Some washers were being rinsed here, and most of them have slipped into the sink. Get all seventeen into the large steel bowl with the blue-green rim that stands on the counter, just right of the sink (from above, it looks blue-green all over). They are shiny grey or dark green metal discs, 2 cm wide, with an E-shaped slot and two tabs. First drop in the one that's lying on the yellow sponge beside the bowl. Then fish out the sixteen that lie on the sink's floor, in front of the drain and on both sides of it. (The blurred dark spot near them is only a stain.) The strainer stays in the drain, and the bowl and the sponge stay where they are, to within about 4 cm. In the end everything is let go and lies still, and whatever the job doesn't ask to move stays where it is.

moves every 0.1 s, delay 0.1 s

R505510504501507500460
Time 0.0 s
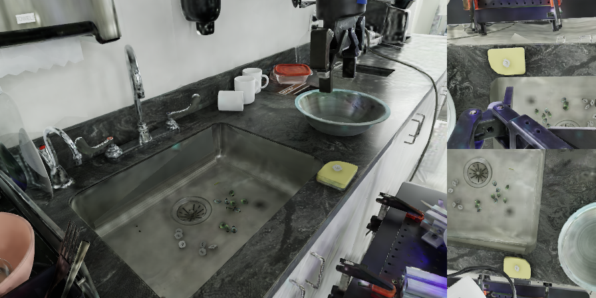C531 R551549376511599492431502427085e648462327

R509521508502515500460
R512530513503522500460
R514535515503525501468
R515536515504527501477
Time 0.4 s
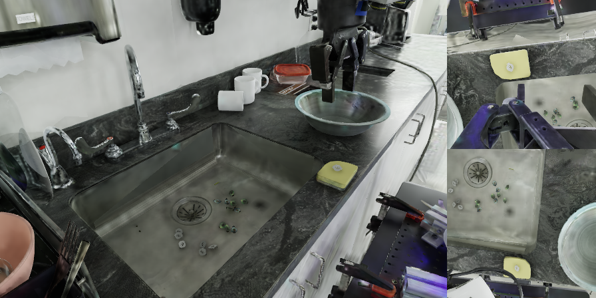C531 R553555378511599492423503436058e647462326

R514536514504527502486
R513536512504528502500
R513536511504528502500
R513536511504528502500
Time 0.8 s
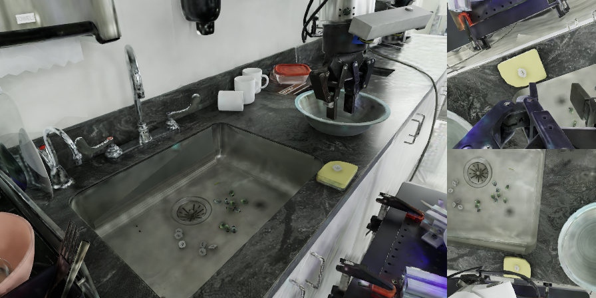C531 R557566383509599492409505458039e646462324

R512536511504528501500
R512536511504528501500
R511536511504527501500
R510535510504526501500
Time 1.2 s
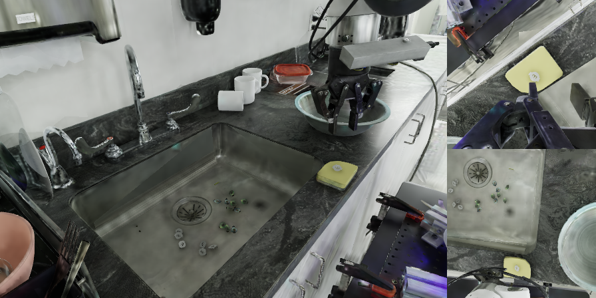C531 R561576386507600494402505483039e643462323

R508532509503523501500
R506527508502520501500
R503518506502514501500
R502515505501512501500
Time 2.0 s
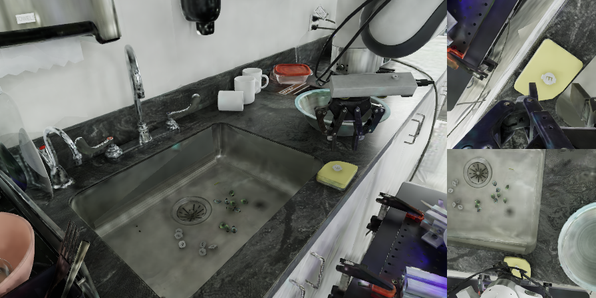C531 R565589389504600496401505513039e637460325

R501511503502509500500
R501511503501509500500
R500508503501507501500
R500506503500505501500
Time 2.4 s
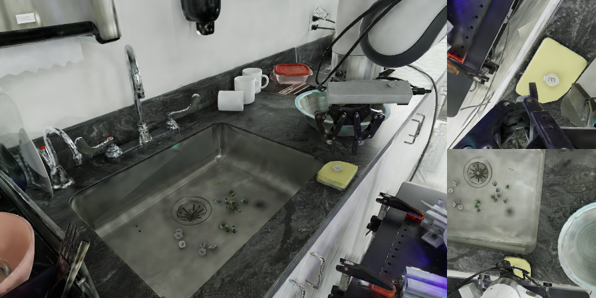C531 R566592390505600497402505520039e635460325

R499503502500504501500
R499502502501503501500
R499501502501503501500
R499501502
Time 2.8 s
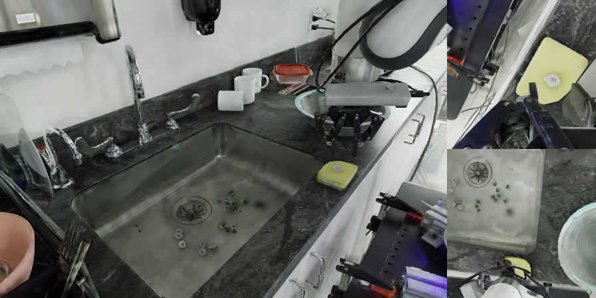C531 R565593390504600497403505522039e634460326

hold
hold
hold
hold
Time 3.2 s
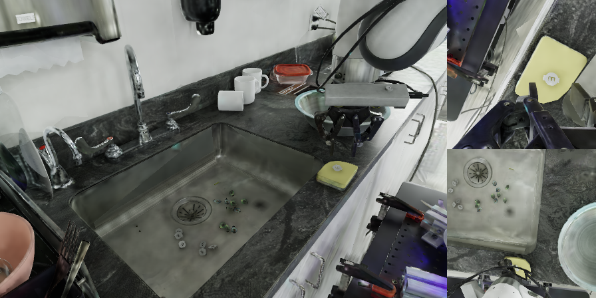C531 R565593390504600497403504524039e634460326

hold
hold
R499506499
R498512499
R497514499500501500500
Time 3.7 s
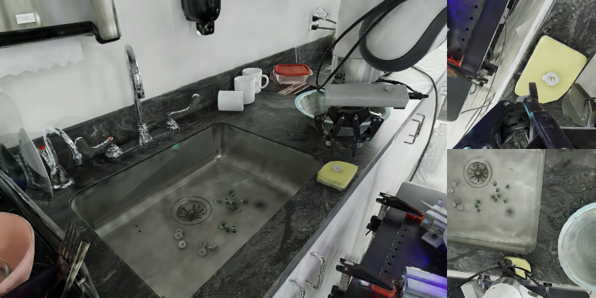C531 R565594390503600498403503524039e633459326

R498515499
R498514499
R499512500
R499509500
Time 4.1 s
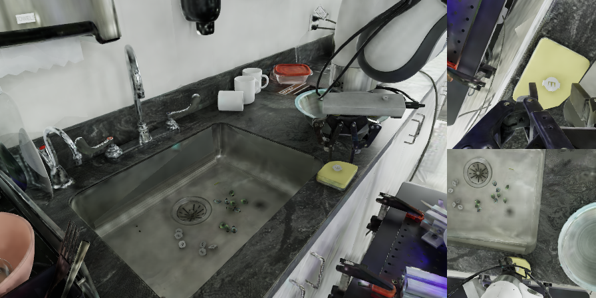C531 R565597390503600498403503525039e631459329

R499508500
R499508500
R499508500
R500507500
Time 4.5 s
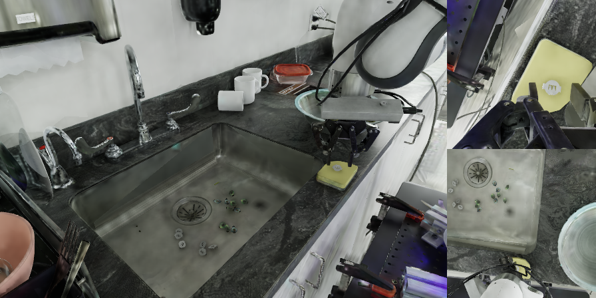C531 R565600390503600498403503525039e628458331

R500504500
R500502500
hold
hold
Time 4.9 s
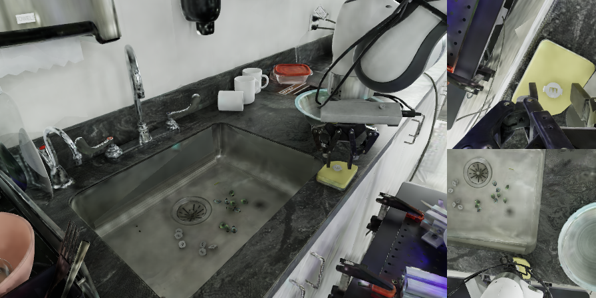C531 R565601390503600498403504525039e627458333

hold
R499500500500499500460
R499500500500499500460
R500500500500499500464
R500500500500500500473
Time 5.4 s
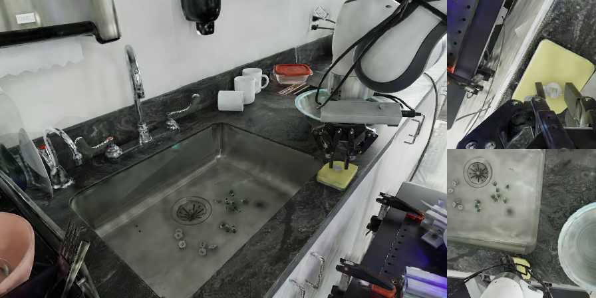C531 R565601390503600498403504525022e627458333

R500500500500500500483
R500500500500500500492
hold
hold
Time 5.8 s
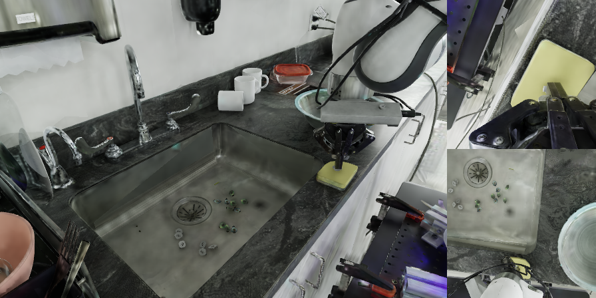C531 R565601390503600498403504525000e627458333

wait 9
R500488500500500500540
R500475500500500500540
R500475500500500500537
R501478500500500500528
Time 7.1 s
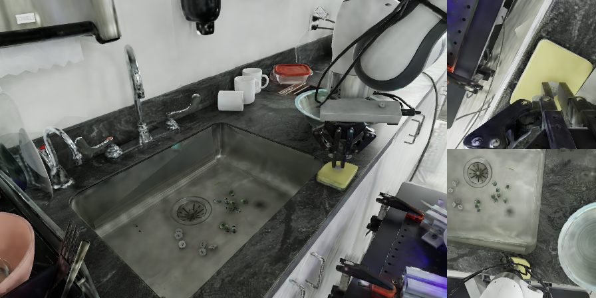C531 R564600390503600498403504525016e628458332

R503485499500500500519
R504490498499500500510
R504493497
R504494497
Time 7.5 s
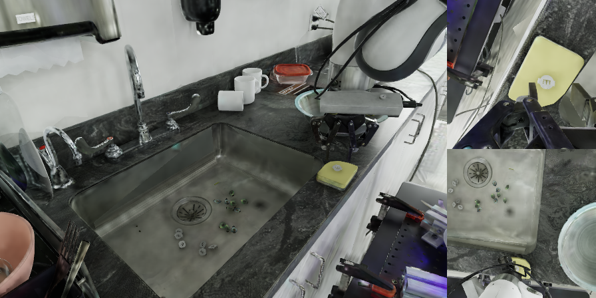C531 R564596391503600499403503525040e631459328

R503494498
R501495498
R500497499
hold
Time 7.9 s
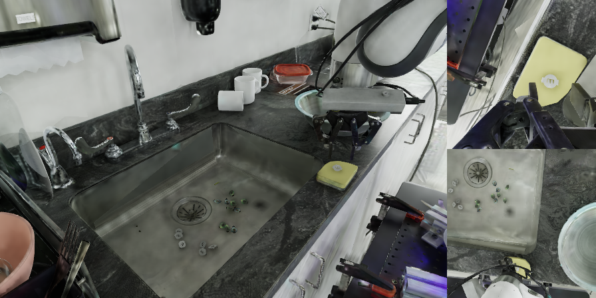C531 R565595390503600498403503526039e632459327

hold
R500502499
R500502499
R500502499
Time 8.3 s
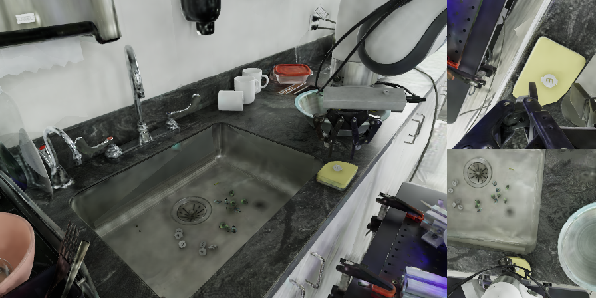C531 R565594390503600498403503525039e633459327

R500502499
R500502499
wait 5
R499506500
R499510500
R499512501500499500500
R498513502
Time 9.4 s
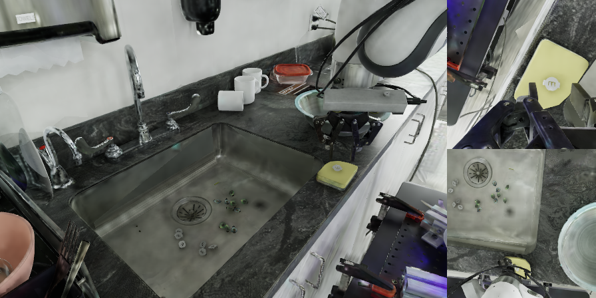C531 R565596390503600497403504525039e632459328

R497513502
R497510502
R497510502
R497510502
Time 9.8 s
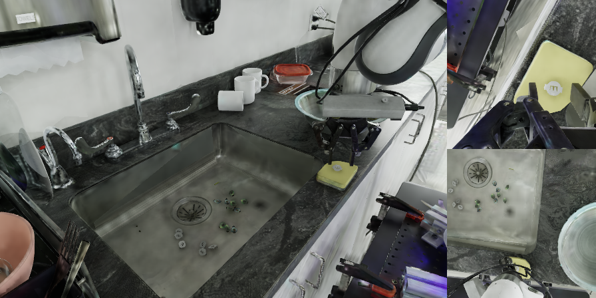C531 R565599389504600496403504524039e629458331

R498509502
R498507502
R498505502
R497503502
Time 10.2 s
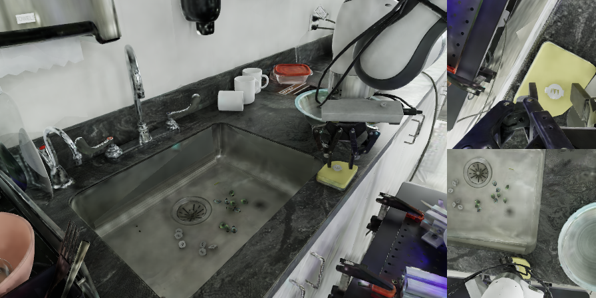C531 R565601389504600496403504524039e628458333

R497502502
R497501502
R498501502
R498501502
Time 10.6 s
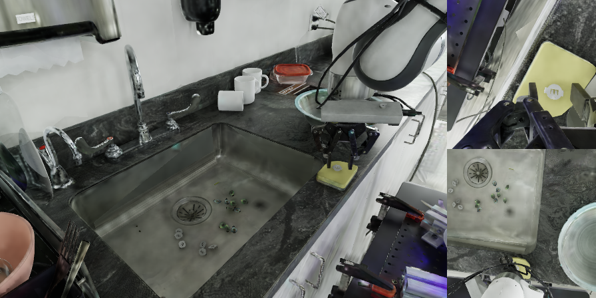C531 R565601390503600496403504524039e627458333

hold
hold
hold
hold
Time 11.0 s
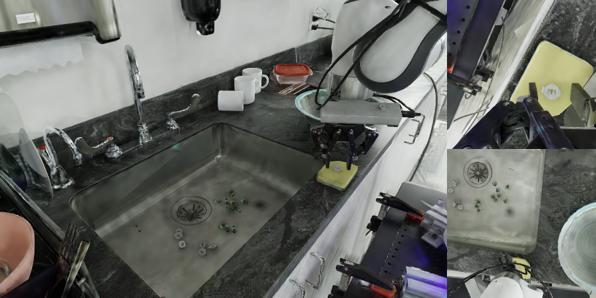C531 R564601390503600497403503523039e627458333

hold
hold
R501500501501500500460
R501500501501500500460
R501500501500500500464
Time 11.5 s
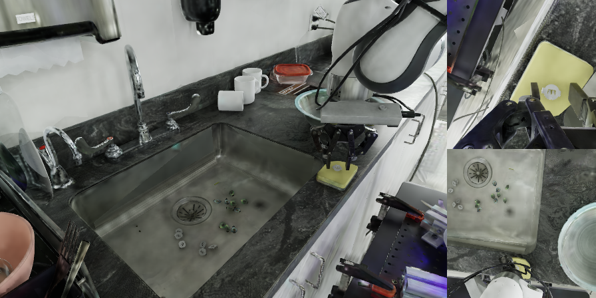C531 R564602390503600498403503523026e627458333

R501499501500501500473
R501499501500501500483
R501499500500500500492
hold
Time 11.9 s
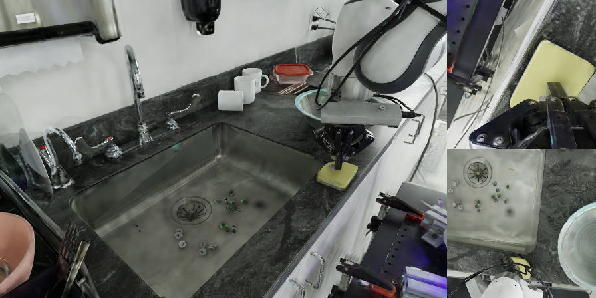C531 R565602390503600498403503524000e627458333

hold
hold
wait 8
R500487500500500500540
R500475499500500500540
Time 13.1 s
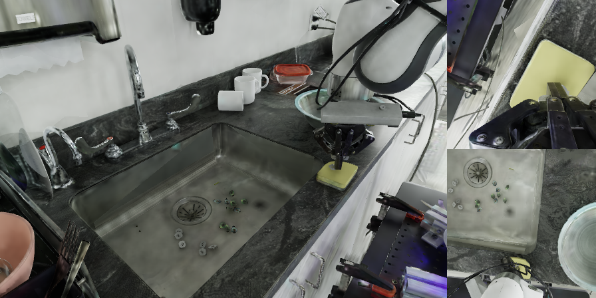C531 R565601390503600498403503524002e627458332

R500476499500500500536
R499480500500500500528
R499488500500500500519
R499495500499500500510
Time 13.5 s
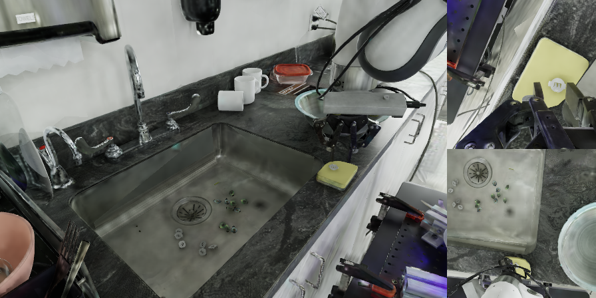C531 R565596390502600499403503524038e632459328

R499498499
hold
hold
hold
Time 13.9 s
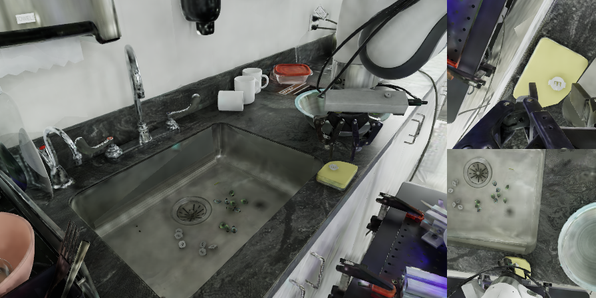C531 R565595390503600498403503524039e632459327

R498499500
R497499500
R498500500
hold
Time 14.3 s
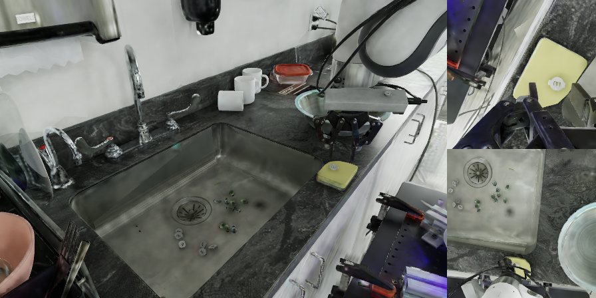C531 R565595390503600498403503524039e633459327

hold
hold
hold
hold
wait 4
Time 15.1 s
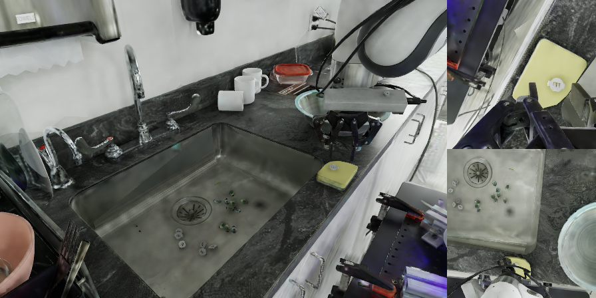C531 R565595390503600497403503524039e632459328

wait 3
R497505502501500501500
R495508503502500502500
R493511504503500502500
R494510503
R496511502
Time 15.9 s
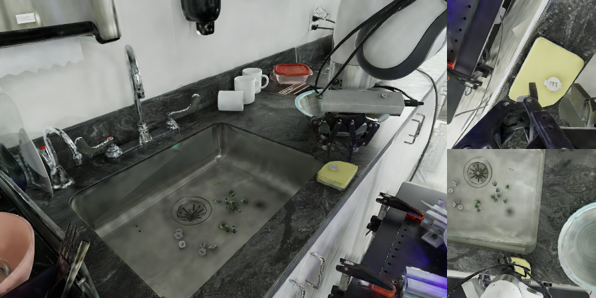C531 R564596391502600498403502524039e631459329

R497511501
R498512500
R499512500
R499512500
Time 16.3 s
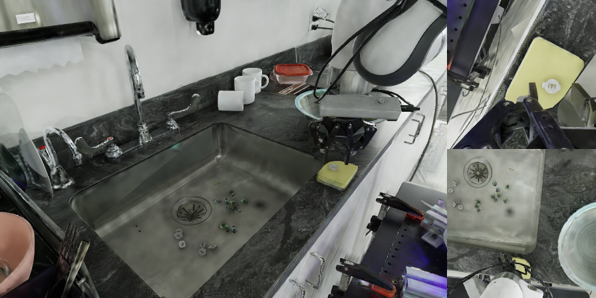C531 R563599391501600498403502524039e628458332

R499509499
R500506499
R500504499
R500502500
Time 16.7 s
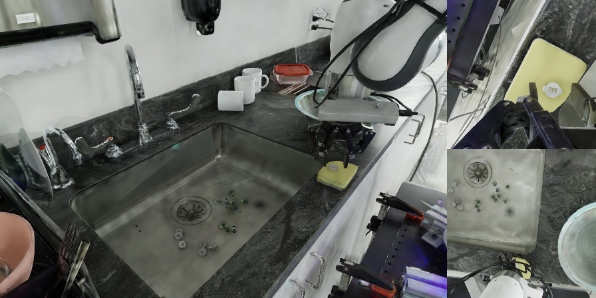C531 R563601391502600498403502523039e626458334

R500502500
R500502500
R501502500
R502502500
